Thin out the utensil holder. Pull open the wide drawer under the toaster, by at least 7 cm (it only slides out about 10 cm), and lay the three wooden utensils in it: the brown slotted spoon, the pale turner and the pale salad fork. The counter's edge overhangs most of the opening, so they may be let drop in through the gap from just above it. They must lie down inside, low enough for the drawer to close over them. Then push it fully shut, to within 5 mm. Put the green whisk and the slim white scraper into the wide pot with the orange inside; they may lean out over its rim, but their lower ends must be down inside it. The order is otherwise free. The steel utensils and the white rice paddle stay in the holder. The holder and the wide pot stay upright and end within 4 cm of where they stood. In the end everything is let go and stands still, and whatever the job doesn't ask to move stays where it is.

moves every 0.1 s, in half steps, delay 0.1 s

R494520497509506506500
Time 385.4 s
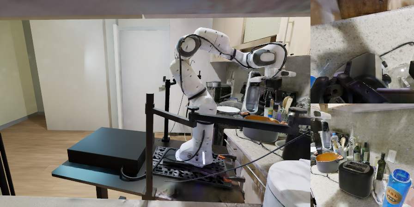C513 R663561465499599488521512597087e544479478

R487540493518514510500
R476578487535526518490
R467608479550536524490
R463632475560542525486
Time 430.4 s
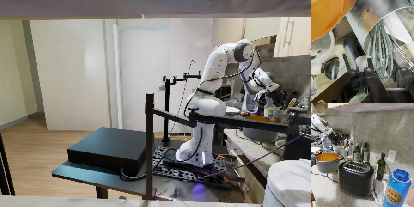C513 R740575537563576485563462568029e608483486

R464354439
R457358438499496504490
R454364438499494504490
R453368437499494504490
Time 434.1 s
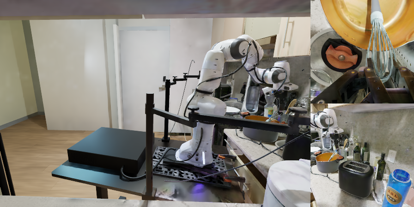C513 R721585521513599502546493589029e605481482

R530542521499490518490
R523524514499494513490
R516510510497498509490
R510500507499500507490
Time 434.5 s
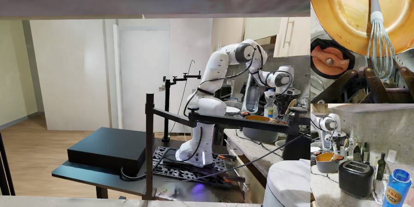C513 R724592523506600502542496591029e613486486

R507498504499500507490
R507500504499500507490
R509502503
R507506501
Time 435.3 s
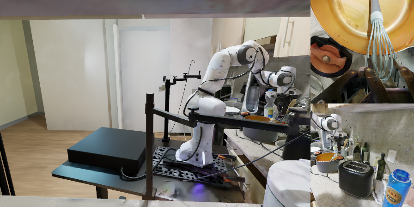C513 R726592524502600501542498591029e616488486

R497496500
R496496499
R496498499
R496498499
R496498499
R496498499
R496498499
R496498499
R496498499
R496498499
R496498499
R496498499
R496498499
R496500499
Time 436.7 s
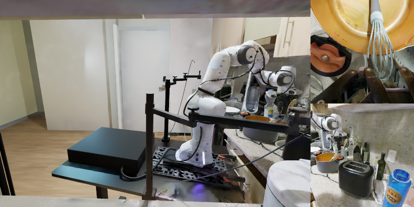C513 R726592524502600501542498591029e616488486

R496502499
R496502499
hold
hold
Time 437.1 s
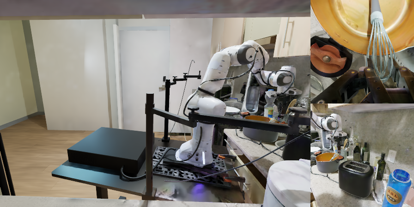C513 R725592524502600501542498591029e616488486

hold
hold
hold
R503500500501500499525
R503498500501500499525
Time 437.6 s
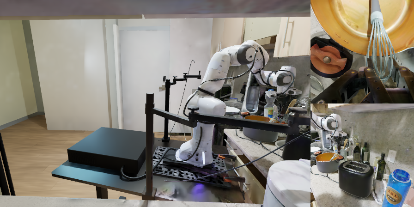C513 R725592524502600501542498591029e615487486

R501496499501500499525
R501496499500500500517
R501472499500500500509
R499448499
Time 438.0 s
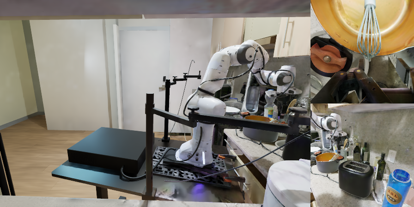C513 R725591524502600501542498591053e615487486

R494442509490492487500
R490442518481482476500
R483446540473466462492
R475450560469456452492
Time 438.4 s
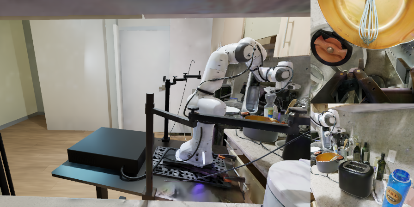C513 R725583525509600497535500594052e610484485

R471450572469448446490
R471444578470442445500
R475442579473438445491
R481442579476436448500
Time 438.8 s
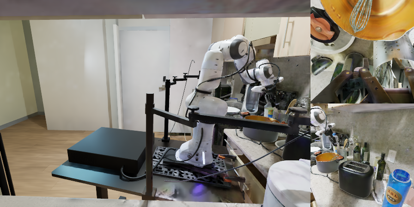C513 R722574537538592487507511599040e601480485

R491452578476436451495
R502460578479436453500
R519486566483446463500
R536508555487458470500
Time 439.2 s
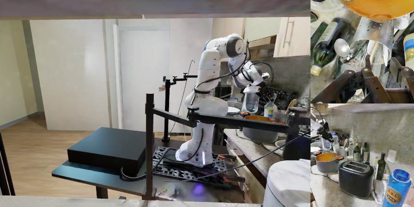C513 R721566549563577493478527594035e595478484

R534514534494476483500
R528516522499488490500
R521514518
R520508517
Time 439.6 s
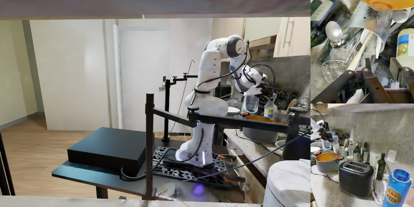C513 R723567553570571499467534588035e596478484

R518506515
R518506515
R518504513
R517504511
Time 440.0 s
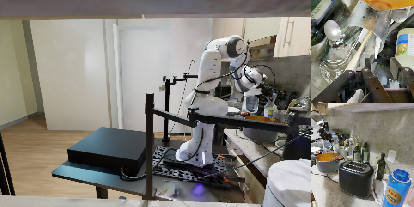C513 R723568553571571500467534588035e596478485

R513500510
R509500506
R503498503
hold
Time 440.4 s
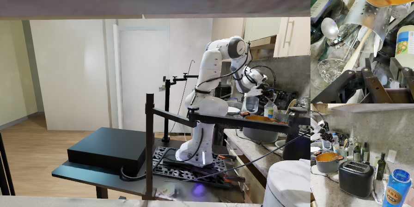C513 R725568555571570500467533588035e598479486

R497498497
R497498497
R497498497
R497498497
R497498497
R497498497
R497498497
R497498497
R497498497
R497498497
R496498499
R496498499
R496498499
R496500499
R496500499
R497502497
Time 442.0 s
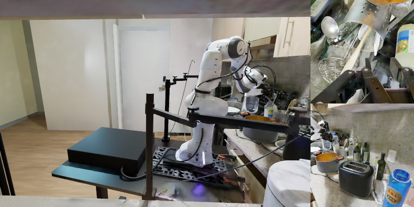C513 R726568555572570500467533589035e598479486

R497502497
R510514496509494506500
R524528496516490510500
R541544493526484514500
R557560488531480517500
R565568497524484513500
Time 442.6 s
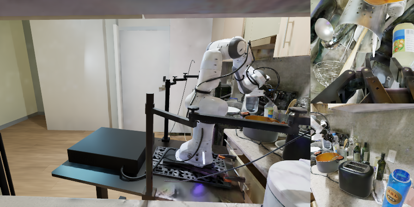C513 R727570555568572510462524590035e600480486

R565572505516488507500
R558568521509492503500
R558558532504494501500
R552544529
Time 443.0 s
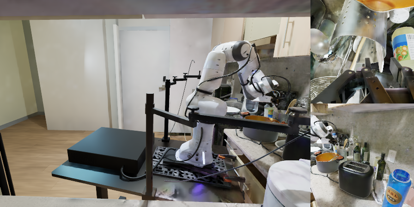C513 R733579552564574519457515589035e608483487

R547532524
R538520518501498499464
R531510514501498499464
R526504511503498497468
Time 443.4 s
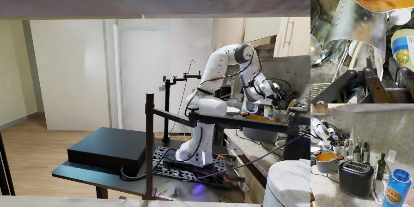C513 R736583555564575519456514589027e612486489

R524502510503498497477
R523502508501498499486
R520502508501500499495
R514482508
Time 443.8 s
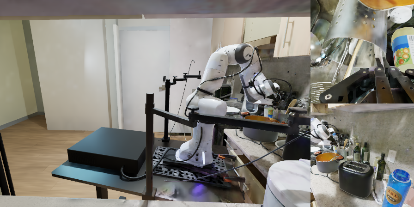C513 R737583555564574520456514589004e612486489

R509462508
R499428507
R489396503
R476370496
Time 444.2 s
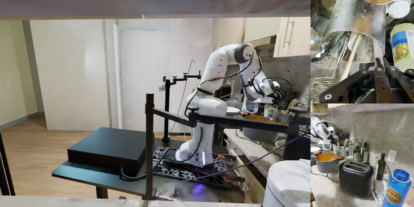C513 R737578556564574520457513589003e610485488

R465356490
R455356486
R448362485
R445368485
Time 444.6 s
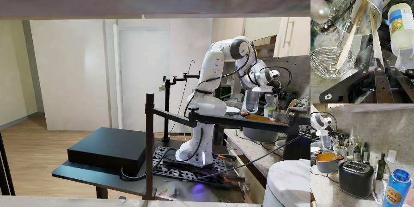C513 R734557557566573521457513589003e601480483

R445370485
R450388488
R459406490
R475444494
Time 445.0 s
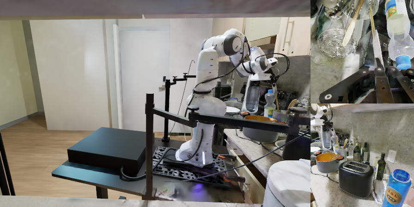C513 R727537555566573520457514589003e589475478

R487476499
R497498503
R503506506
R503508506
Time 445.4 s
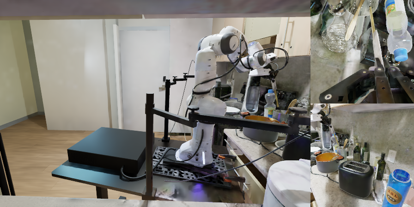C513 R724531554566573520458514589003e585474476

R503506506
R506506506
R507504504
R509502503
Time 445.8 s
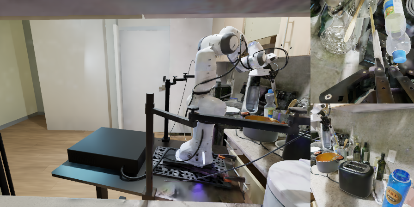C513 R723532555565574520456514589003e585474477

R509498503
R510496501
R507494501
R506496500
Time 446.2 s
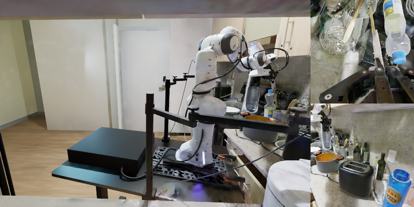C513 R724532555564574520456514589003e586475477

hold
hold
hold
hold
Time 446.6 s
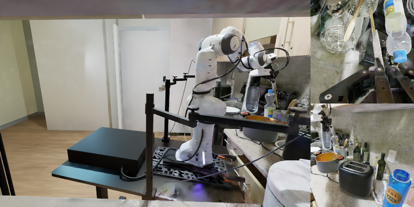C513 R725532555564574520456514589003e586475477

R473496493496502504496
R446494486493506507496
R402490482483514514496
R366486477476522519496
R376504503469530526496
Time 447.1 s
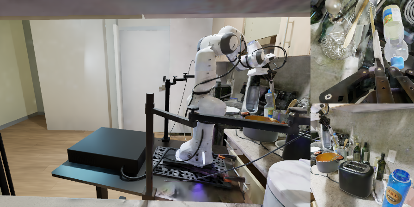C513 R718533555560579514457517589003e584474477

R405524530463536528496
R464556560465536527496
R519582581466536526496
R560616585470536521496
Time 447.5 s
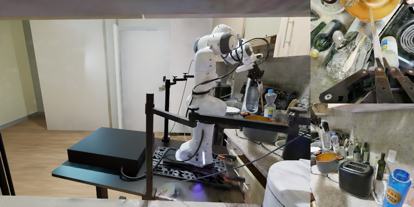C513 R701536558547588491466527590003e584475480

R580638582472536520496
R578644560476532516496
R567638543479528510496
R551614522483524506496
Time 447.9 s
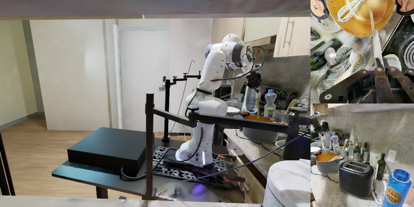C513 R707556567532591473473536589003e604484495

R538590507484520501496
R528566497487516499496
R521552490489514494496
R515548487489514494496
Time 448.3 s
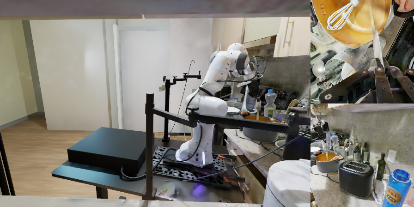C513 R711573569523591466476539589003e615494503

R513548484490512493496e520524514
R513548484490512493496e518522513
R513550484490510493496
R511534489493508493496
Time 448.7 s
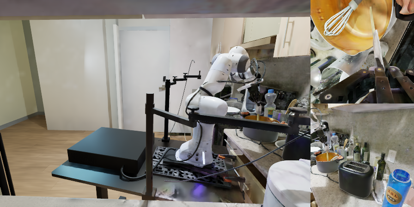C513 R712582567520590462479542588003e618497505

R500500500500500500496
hold
hold
hold
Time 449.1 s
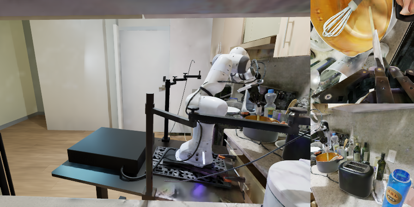C513 R712583566520590461479542588003e619498506

hold
hold
R500500500499500499524
R499498501499500499524
R499498501499500499522
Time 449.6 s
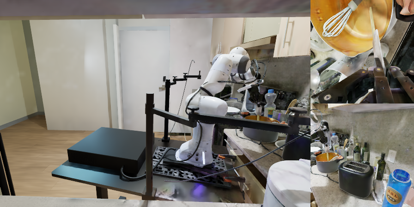C513 R712583566520590461478542588010e619498505

R499496501499500499513
R494474511499500499505
R489452520
R503430514504502484500
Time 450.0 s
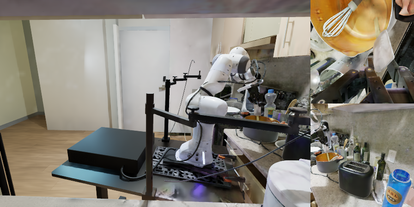C513 R712582567520590461478542588027e618497505

R517418506507504470500
R544416476515506448508
R565420452522508429508
R572434425531506421509
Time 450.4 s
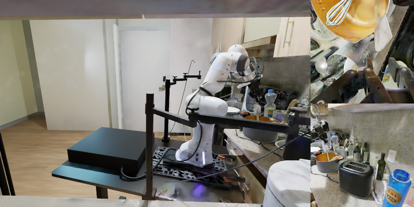C513 R717571570532588466485541590033e615494504

R567444406536502421500
R562456395546496428506
R557464391555490433500
R557476394561482447500
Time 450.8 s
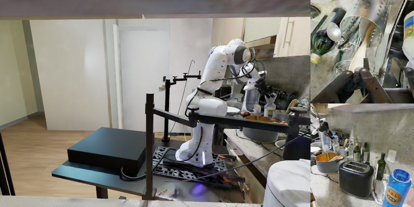C513 R734561560566573480500526596041e608485494

R559488401563478459500
R551506426552478476500
R544518453541482487500
R520520486525488497500
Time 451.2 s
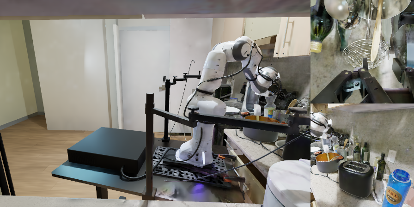C513 R747558545582557505494500600043e607482484

R507516513516492501500
R500510525510494501500
R496506524507496501500
R496506518507496501500
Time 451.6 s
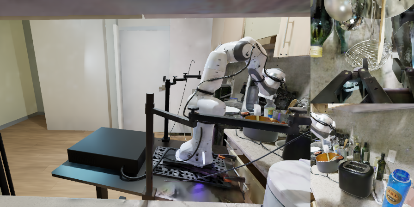C513 R749560543582556511491494599043e609483483

R496506516506496500500
R497504511
R499504507
hold
